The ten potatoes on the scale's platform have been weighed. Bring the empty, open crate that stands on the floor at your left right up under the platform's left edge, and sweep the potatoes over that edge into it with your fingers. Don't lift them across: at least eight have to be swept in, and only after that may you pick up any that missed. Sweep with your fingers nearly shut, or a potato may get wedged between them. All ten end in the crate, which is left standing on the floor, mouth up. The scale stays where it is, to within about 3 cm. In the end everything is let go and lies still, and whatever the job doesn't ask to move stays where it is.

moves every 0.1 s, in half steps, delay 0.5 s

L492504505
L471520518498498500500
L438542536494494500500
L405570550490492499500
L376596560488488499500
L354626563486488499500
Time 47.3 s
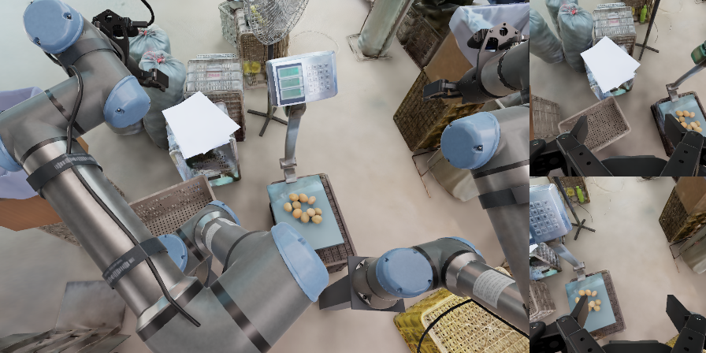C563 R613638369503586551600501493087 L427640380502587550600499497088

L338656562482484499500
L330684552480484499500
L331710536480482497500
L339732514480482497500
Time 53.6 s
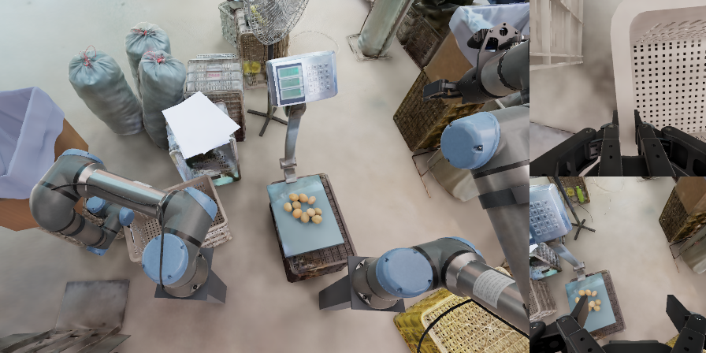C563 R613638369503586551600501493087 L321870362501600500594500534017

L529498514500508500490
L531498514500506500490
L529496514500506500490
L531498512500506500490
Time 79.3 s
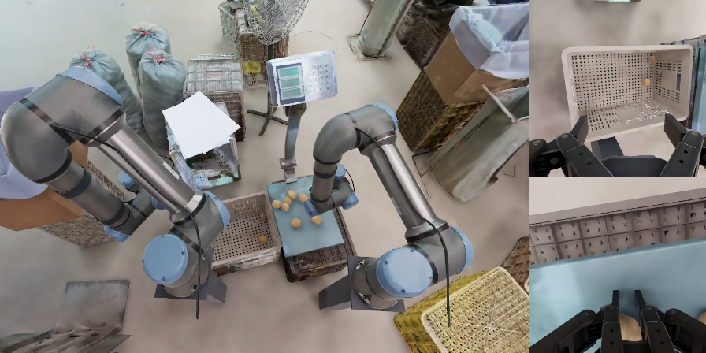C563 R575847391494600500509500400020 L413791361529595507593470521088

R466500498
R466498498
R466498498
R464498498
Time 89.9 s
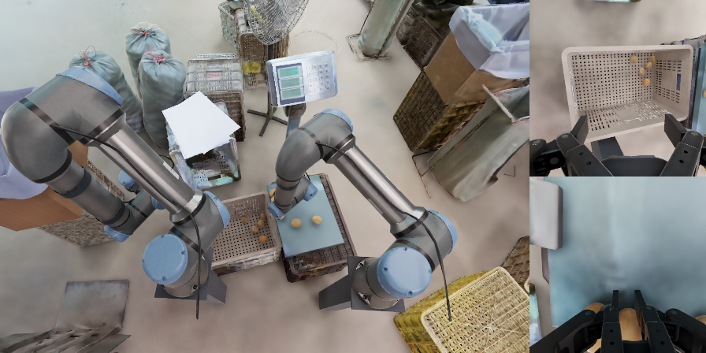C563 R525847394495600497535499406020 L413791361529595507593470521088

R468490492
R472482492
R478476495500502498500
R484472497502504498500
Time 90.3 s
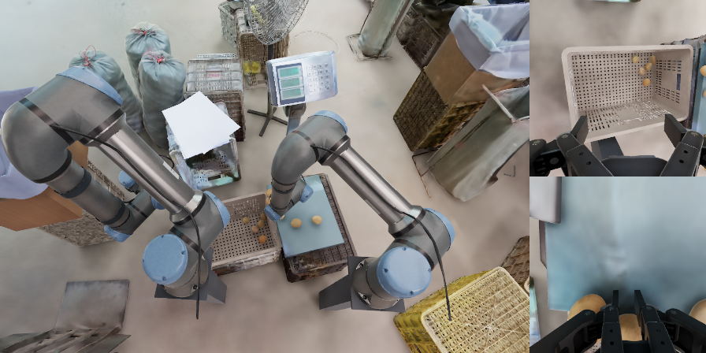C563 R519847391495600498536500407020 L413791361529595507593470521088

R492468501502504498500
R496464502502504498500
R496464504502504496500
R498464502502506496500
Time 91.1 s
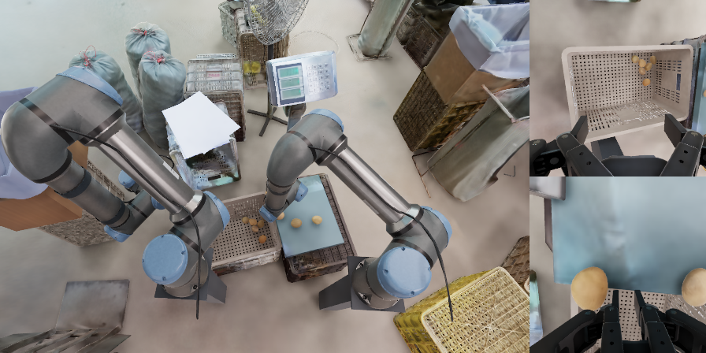C563 R513840389496600499534500406020 L413791361529595507593470521088

R498472502
R498476504
R496486502
R496492502
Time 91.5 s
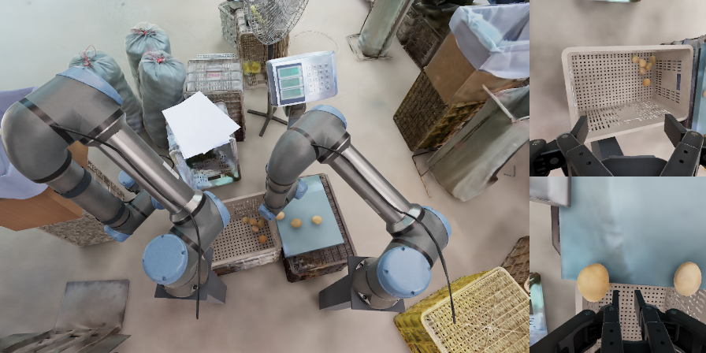C563 R513834389498600499532500405020 L413791361529595507593470521088

R498498502
R498498502
R498498502
hold
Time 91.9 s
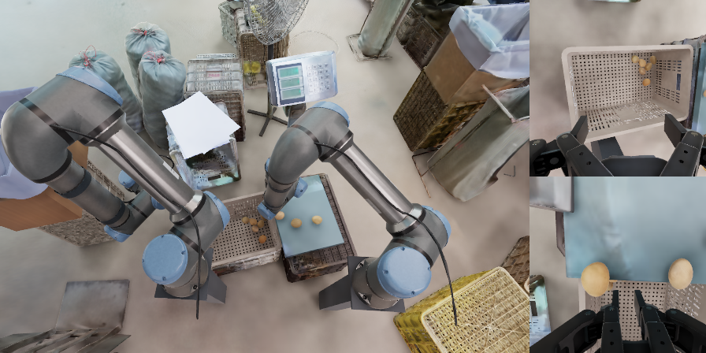C563 R513830389500600500529500404020 L413791361529595507593470521088

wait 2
R512502495
R546512477
R591522452498502502500
R631528426498502504500
R652522407498502506500
R653510399498500506500
R636496402498502506500
R607488419
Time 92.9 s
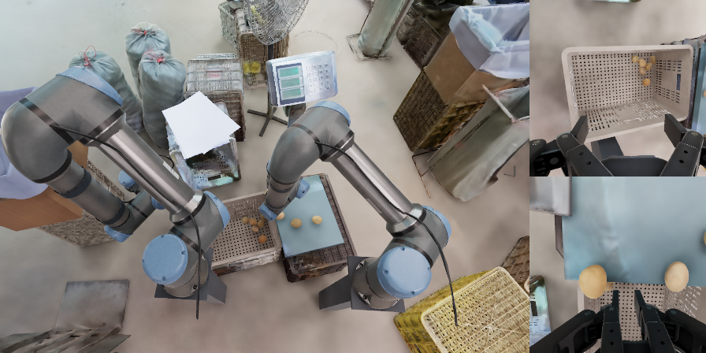C563 R517830387499600500530500404020 L413791361529595507593470521088

R570488444
R532496474
R511500491
R504502498
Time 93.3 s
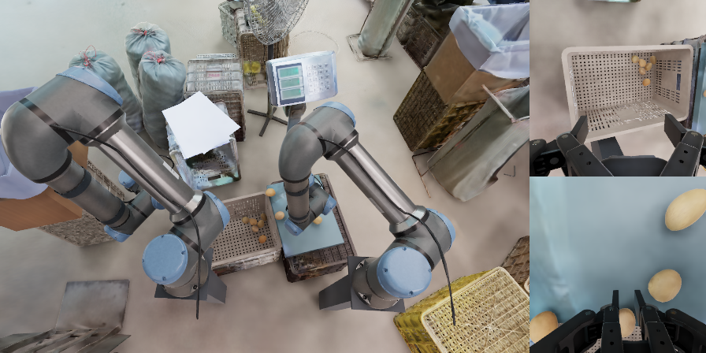C563 R543833371496600499529500404020 L413791361529595507593470521088

R504502498
R502502498
hold
hold
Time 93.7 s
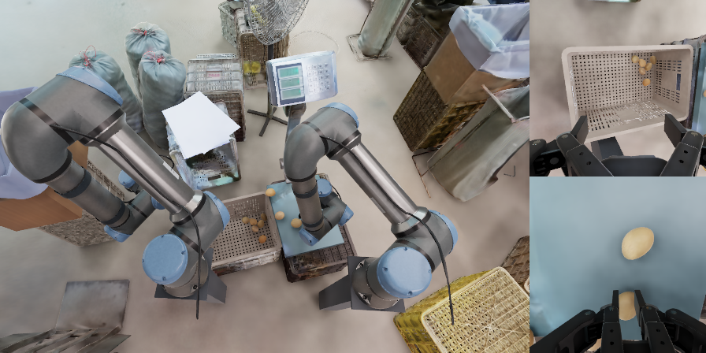C563 R554831363495600499528501404020 L413791361529595507593470521088

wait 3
R500512500
R500524500
R500532502
R500530500
R500530500
R500532500
R498534500
R498534500
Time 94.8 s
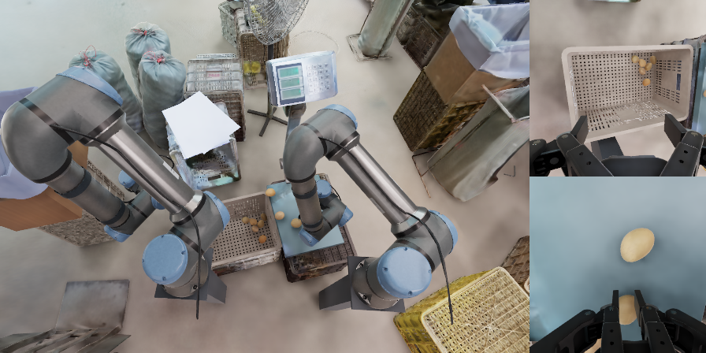C563 R555834362495600499528500404020 L413791361529595507593470521088

R500532500
R490528497
R482524495
R480516493
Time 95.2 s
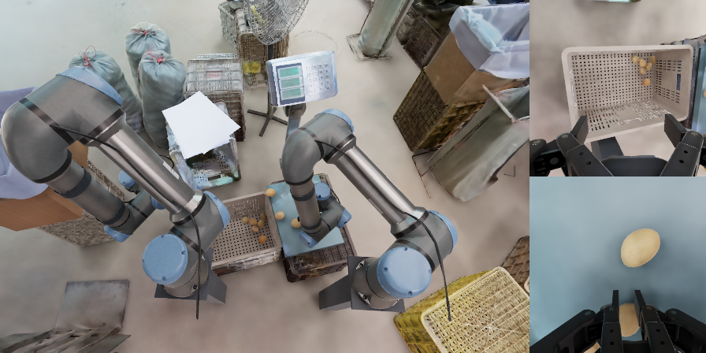C563 R555840362495600499528500404020 L413791361529595507593470521088

R478508493
R474502492
R466500492
R466500492
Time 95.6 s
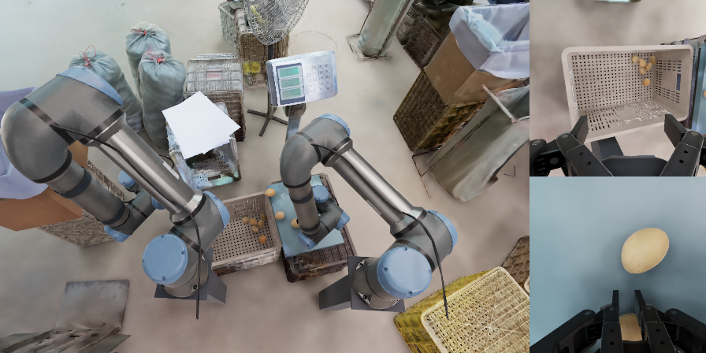C563 R554845362495600499528500404020 L413791361529595507593470521088

R466500492
R466498492
R466498492
R466496494
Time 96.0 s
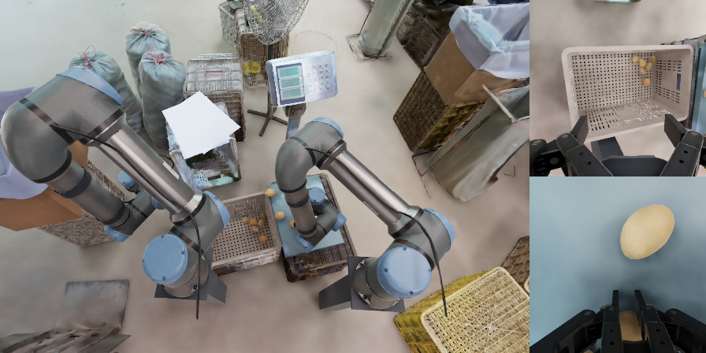C563 R550847361495600499528500404020 L413791361529595507593470521088

R466498494
R464498494
R464498494
R464496494
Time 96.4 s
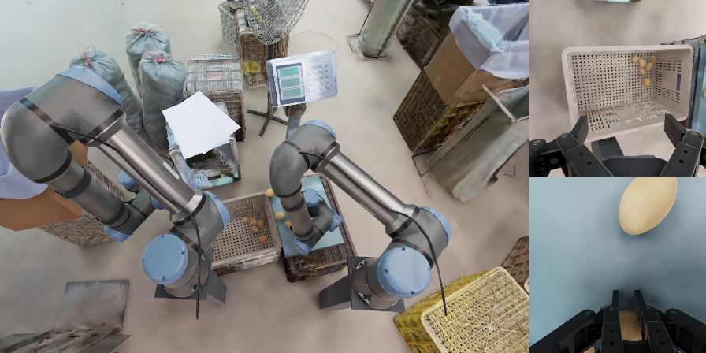C563 R544847359495600498528500404020 L413791361529595507593470521088

R464496494
R464498492
R466498492
R464498492
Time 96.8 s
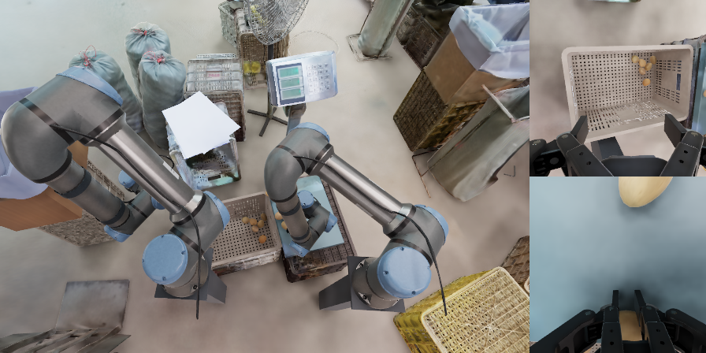C563 R539847357495600498528500404020 L413791361529595507593470521088

R464496494
R464496494
R466494494
R466492494
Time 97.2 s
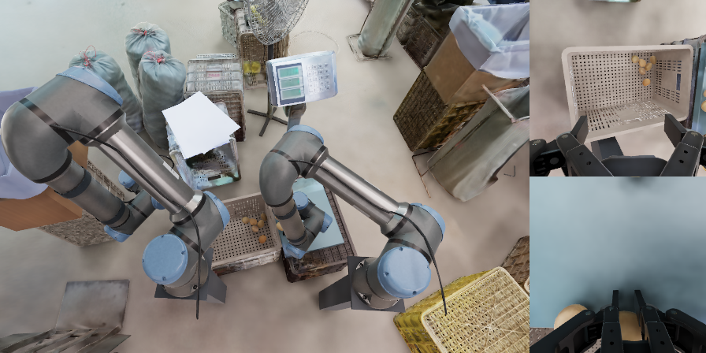C563 R533847355495600498528500404020 L413791361529595507593470521088

R466490494
R476480497
R486472499500502498500
R494466500
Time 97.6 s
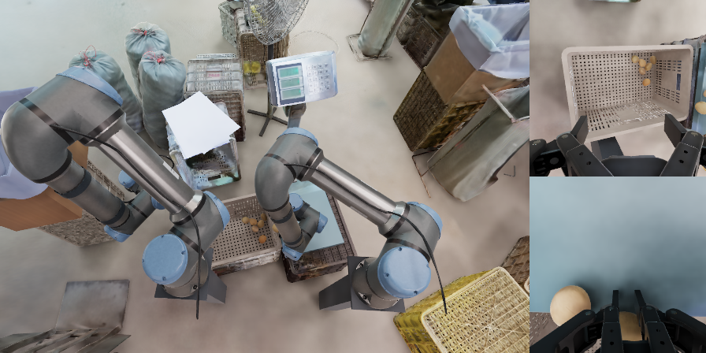C563 R527847354495600498528500404020 L413791361529595507593470521088

R494466502502502496500
R498466502
R498464502
R498464500500502498500
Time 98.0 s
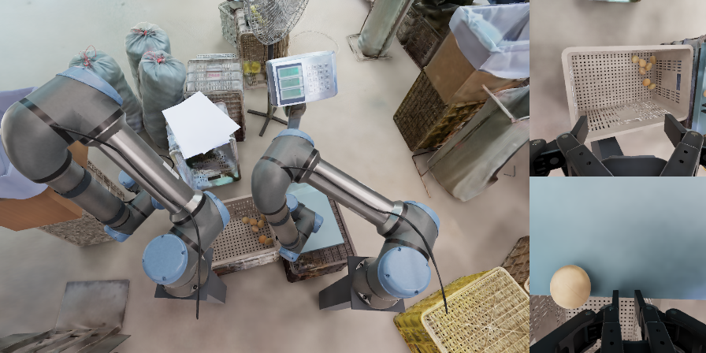C563 R523845352495600498528500404020 L413791361529595507593470521088

R498464500
R498466502502502496500
R498466502
R496464502502500496500
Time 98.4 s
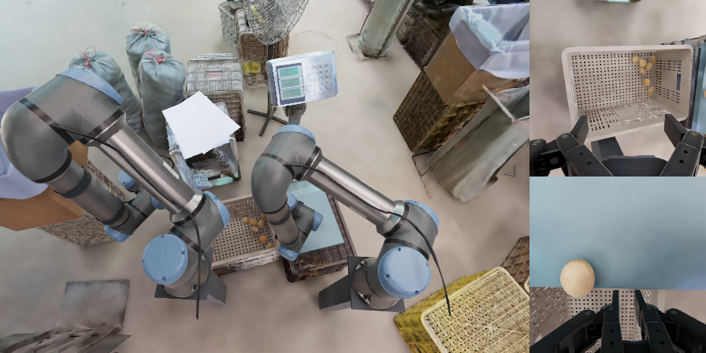C563 R522839352497600499527500404020 L413791361529595507593470521088

R498476500
R498488500
hold
hold
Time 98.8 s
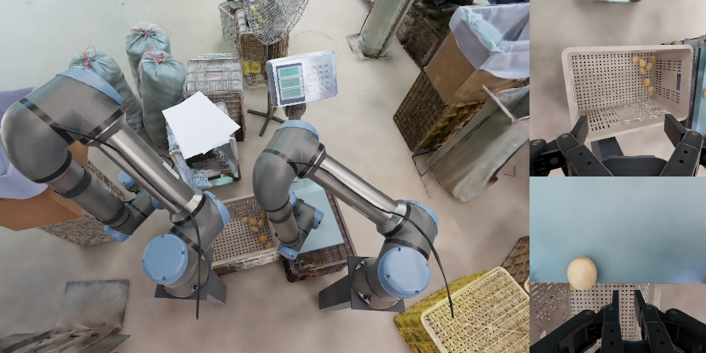C563 R523833352499600500526500403020 L413791361529595507593470521088

hold
R511500509500502500500
R546502527500508502500
R599508546498516502500
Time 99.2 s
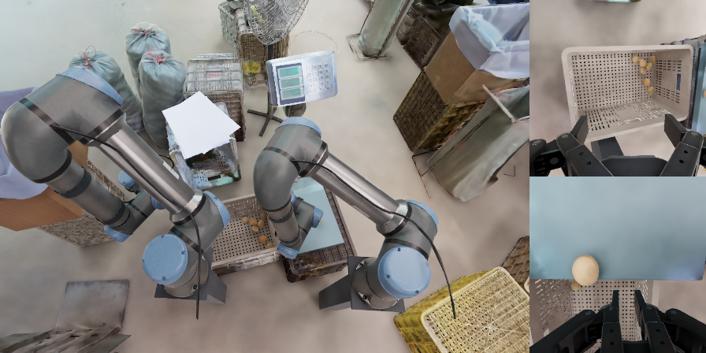C563 R522829352500600500526500403020 L413791361529595507593470521088

R651512555498522504500
R681514551498524504500
R696512538500526506500
R691512518500526506500
R672510501500524504500
R637506490500520504500
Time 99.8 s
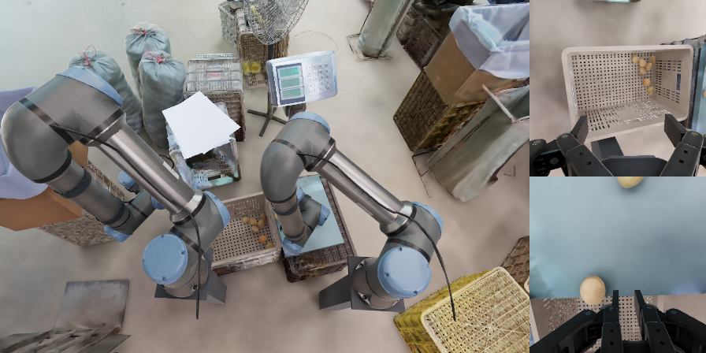C563 R533830358499600500519500402020 L413791361529595507593470521088

R587504489500512502500
R541502493500506502500
R510502497
hold
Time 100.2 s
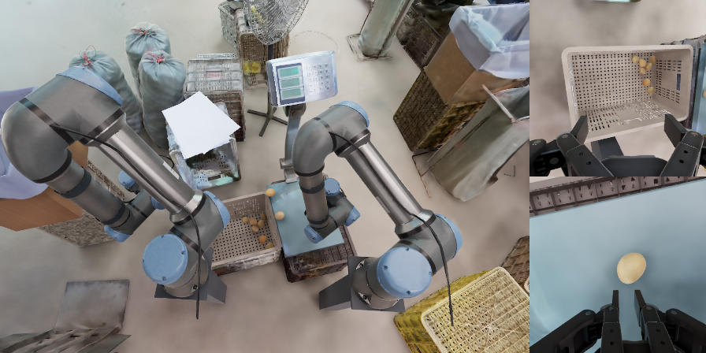C563 R568832365495600500503500400020 L413791361529595507593470521088

hold
hold
R500512498
R500524500
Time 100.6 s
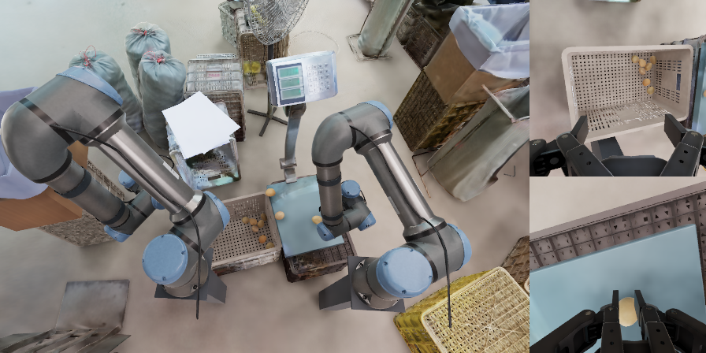C563 R582832363494600501496500400020 L413791361529595507593470521088

R498532502
R498532502
R500532500
R500534500
R500534500
R500532500
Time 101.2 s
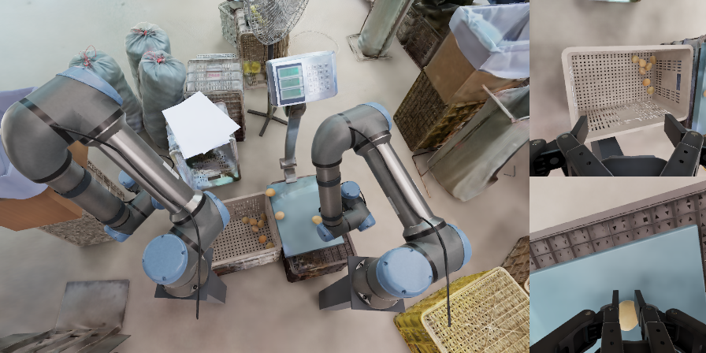C563 R582835363494600500496500400020 L413791361529595507593470521088

R498532500
R488524499
R476516501500498500500
R472508502
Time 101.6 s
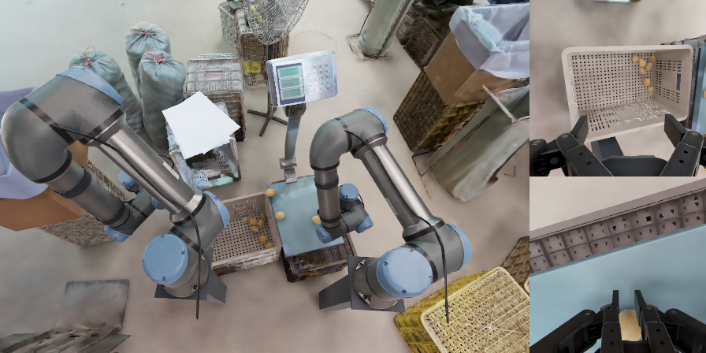C563 R582841363494600500496500400020 L413791361529595507593470521088

R470506502
R470504500500498500500
R466500500
R468500500
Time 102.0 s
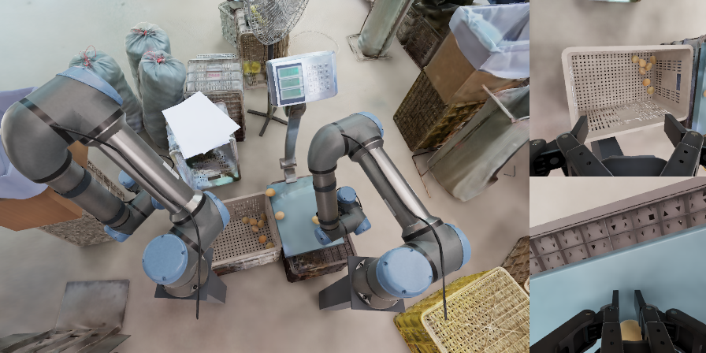C563 R581846363494600500496500400020 L413791361529595507593470521088

R466500502500498500500
R466498504
R464498504
R464498504
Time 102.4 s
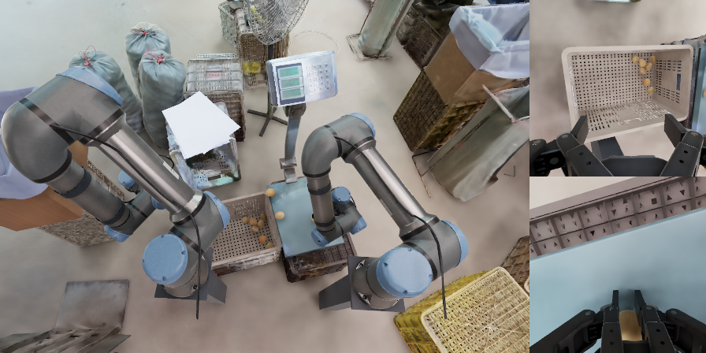C563 R576847363494600500497500400020 L413791361529595507593470521088

R464498504
R466498504
R466498504
R464498504
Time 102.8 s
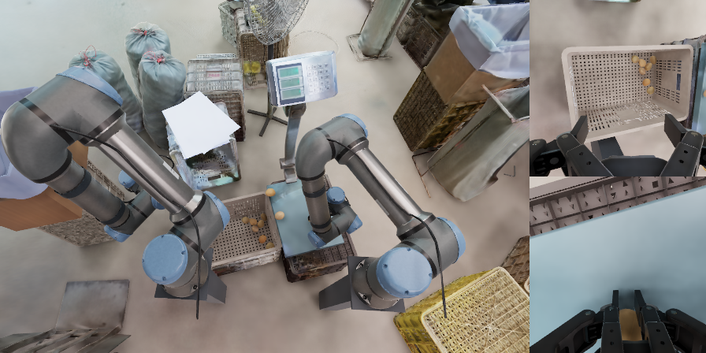C563 R570847363494600500498500400020 L413791361529595507593470521088

R464498504
R464498504500502500500
R466498506
R466498506500504500500
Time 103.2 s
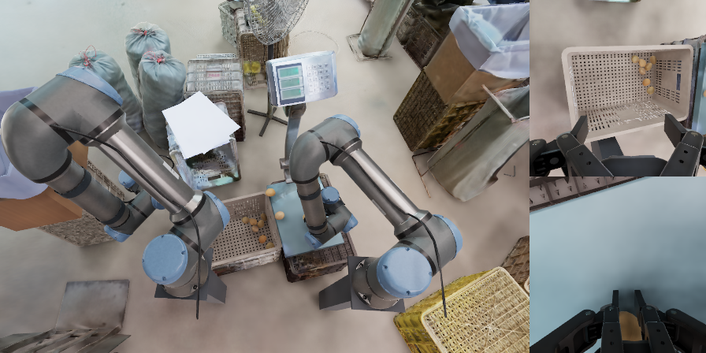C563 R564847363494600500498500400020 L413791361529595507593470521088

R464498506
R464498504502504500500
R464496504
R464498504502504500500
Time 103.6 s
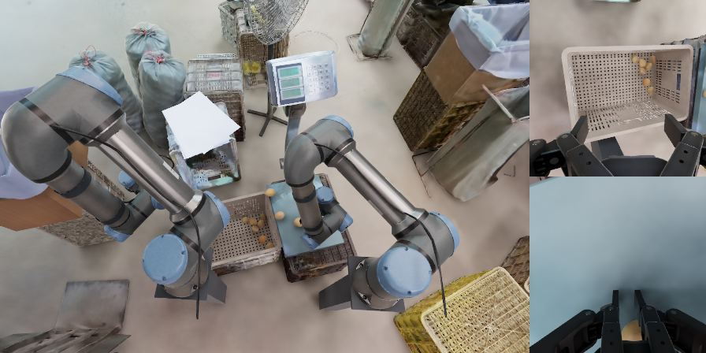C563 R558847363494600500498500400020 L413791361529595507593470521088

R464498506
R464498506500506500500
R464496506
R464498506500506500500
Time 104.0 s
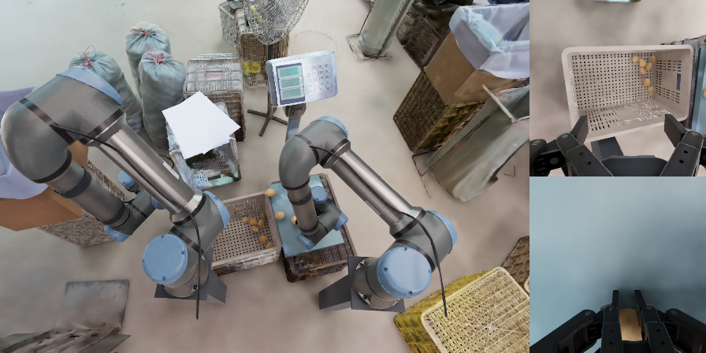C563 R552847363494600500495500400020 L413791361529595507593470521088

R464498506500506500500
R464498506500506500500
R464496506502506500500
R463498508502506500500
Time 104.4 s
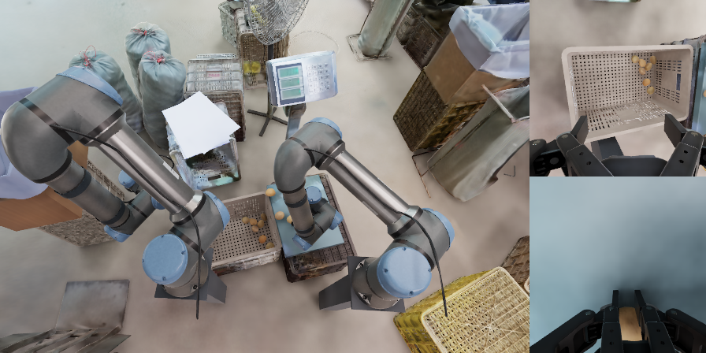C563 R546847364494600500493500400020 L413791361529595507593470521088

R465498508502506500500
R463498508500506502500
R463496508500506502500
R463496508500508500500
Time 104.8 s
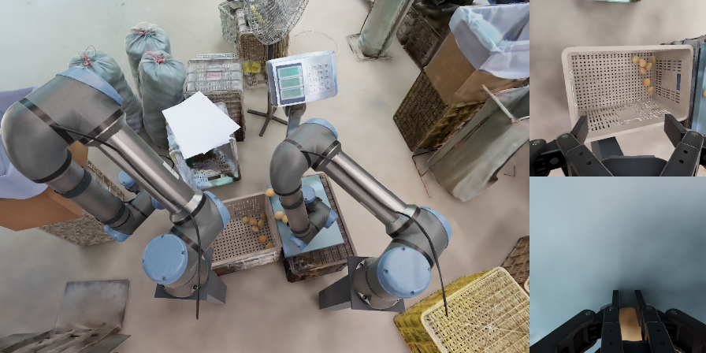C563 R540847364494600500489500401020 L413791361529595507593470521088

R463496508500508500500
R463498508500508500500
R463498510500508502500
R463498508500508500500
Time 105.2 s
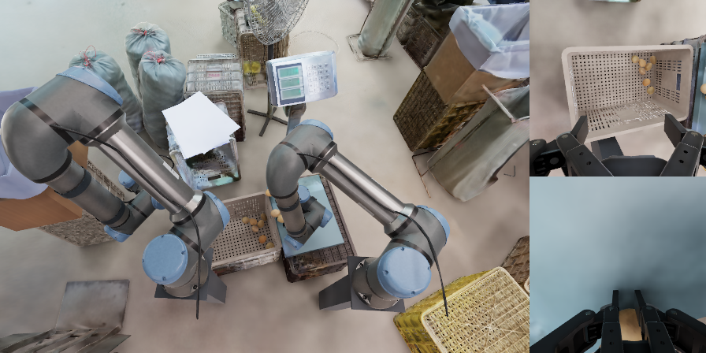C563 R535847365494600501485500401020 L413791361529595507593470521088

R465496510502508500500
R463496510502508500500
R465496512502508500500
R467490510500502500500
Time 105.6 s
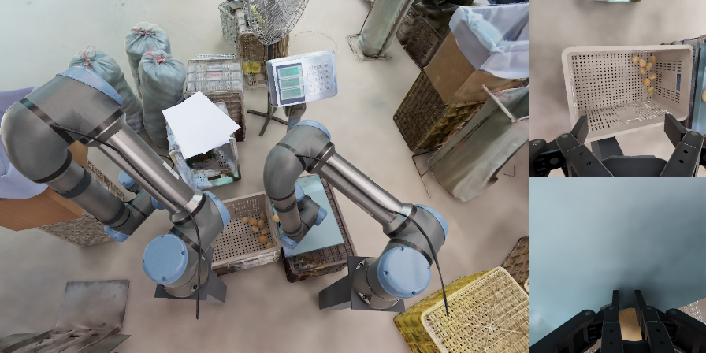C563 R529847366494600501480500402020 L413791361529595507593470521088

R471482508
R476478506500496498500
R484474505500492498500
R492470503500486498500
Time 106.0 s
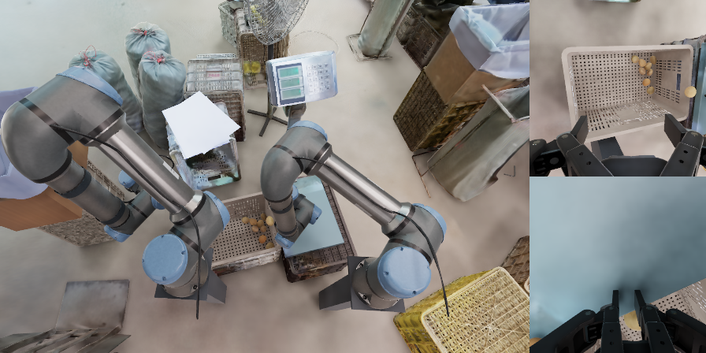C563 R523847368494600502475500403020 L413791361529595507593470521088

R498464502500482498500
R498464502500484496500
R498464502500484496500
R496466502500484498500
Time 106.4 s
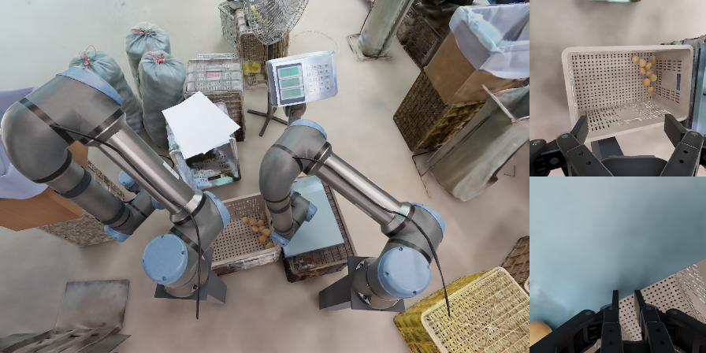C563 R519844369495600501475500403020 L413791361529595507593470521088

R498466500500484498500
R498464502500484498500
R498464502500484496500
R496470502500486498500
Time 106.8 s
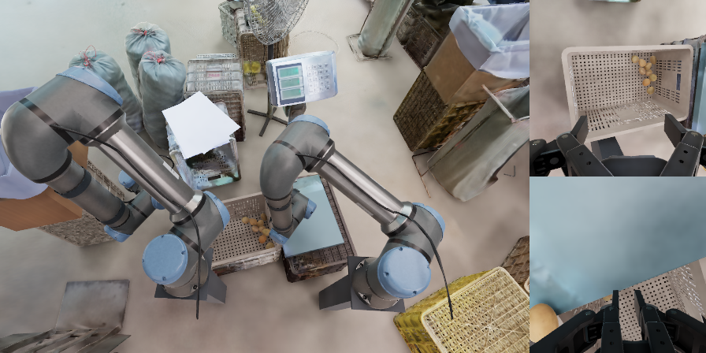C563 R518838369497600501485500401020 L413791361529595507593470521088

R496478500500490498500
R498488500
R498494502
hold
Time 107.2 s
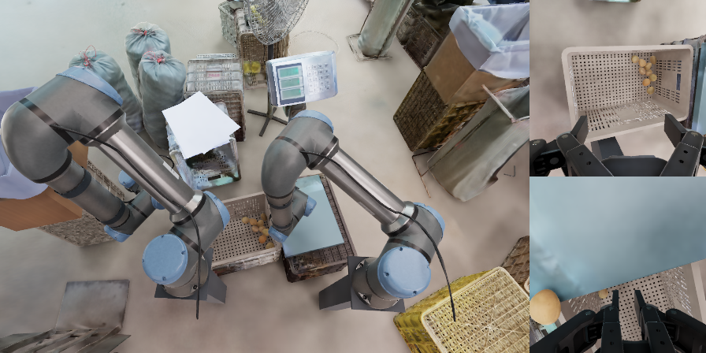C563 R518833369499600500495500400020 L413791361529595507593470521088

hold
hold
hold
hold
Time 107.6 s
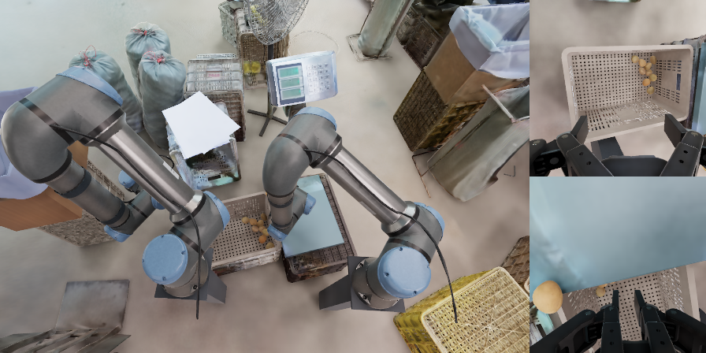C563 R518829369500600500501500400020 L413791361529595507593470521088

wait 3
R498500502
R498502506500494500500
R495504512498486500500
R495506520498478500500
R492508526498474500500
R492510532498468500500
R494512536498464500500
R494512540498458500500
R493512544498456500500
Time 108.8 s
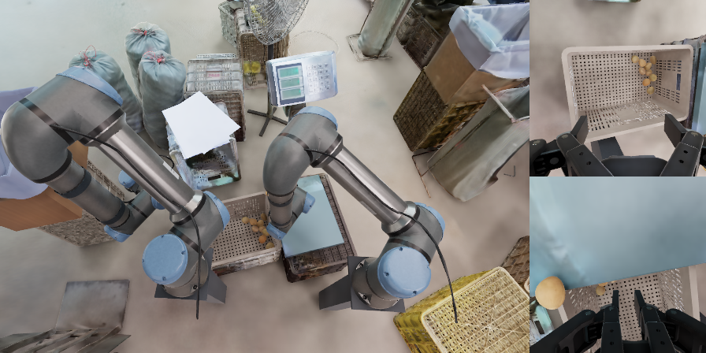C563 R517829371500600500506500400020 L413791361529595507593470521088

R493512548496452500500
R495512552496450502500
R497510554496448502500
R499508556498448502500
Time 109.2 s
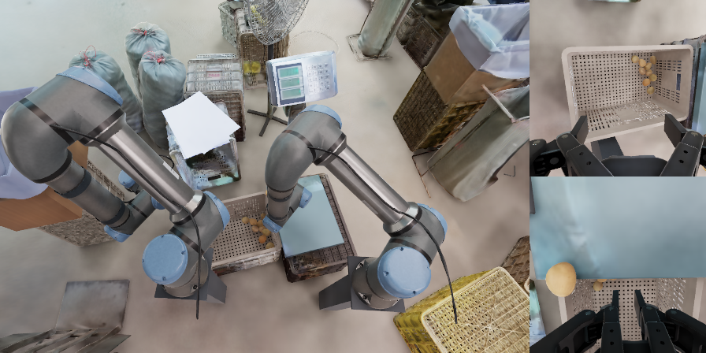C563 R516830377500600499527499404020 L413791361529595507593470521088

R499506556498448502500
R501506554498450502500
R501504552498450502500
R503504550498454502500
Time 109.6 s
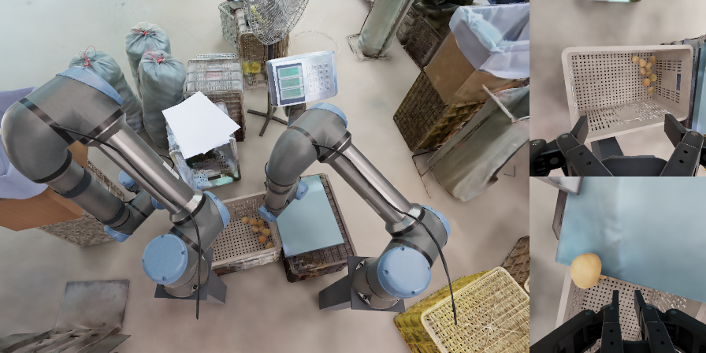C563 R514832387500600498555498416020 L413791361529595507593470521088

R505502548498456502500
R505502544498460502500
R505500540498464502500
R506502534498470502500
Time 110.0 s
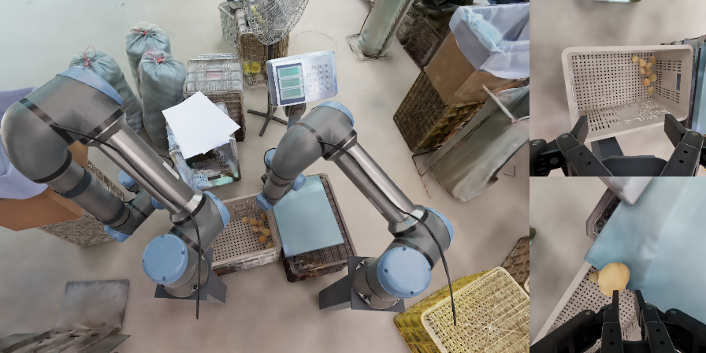C563 R513832398499600496579499439020 L413791361529595507593470521088

R506502526498474502500
R505504518498480502500
R503504508498488500500
R504504502
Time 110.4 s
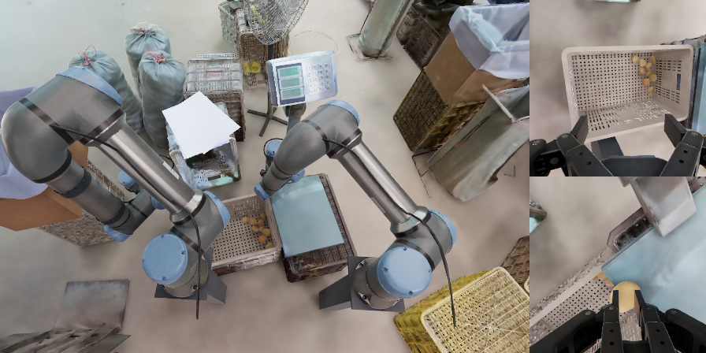C563 R514832407499600496593499463020 L413791361529595507593470521088

R502504496
R500504498
R500504498
R500504498
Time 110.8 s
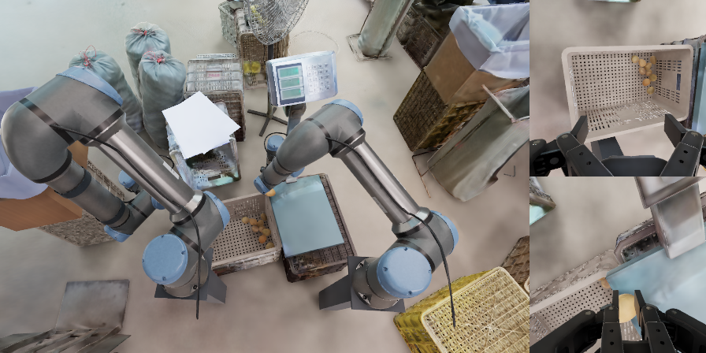C563 R514831412498600495597500477020 L413791361529595507593470521088

R502504496
R500502498
R500502498
hold
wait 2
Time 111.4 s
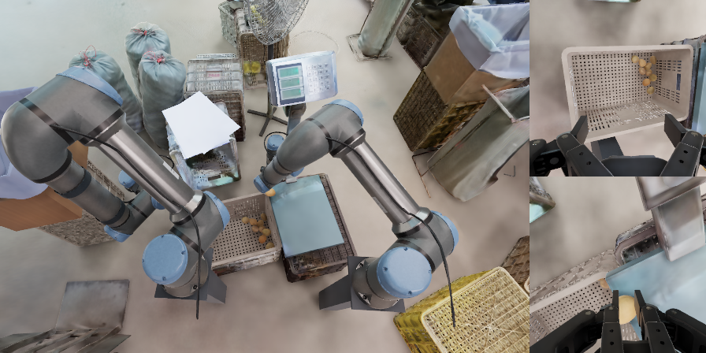C563 R515832412499600494598500479020 L413791361529595507593470521088

hold
R500512500
R500524500
R500532500
R500532502
R500532500
R500532500
R500532500
